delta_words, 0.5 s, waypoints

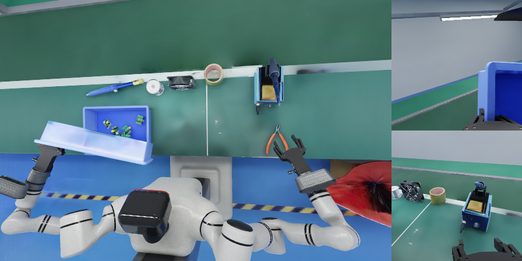R 225 753 -62, -30 60 74, 93 0 37, 62. L -608 596 -33, 36 17 92, 90 19 -39, 5. Camera 933, -16 99 -3, 99 16 0

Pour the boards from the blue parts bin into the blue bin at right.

L right 30 down 27 away 39 tipnear 13 cw 3 tipright 1 close 5
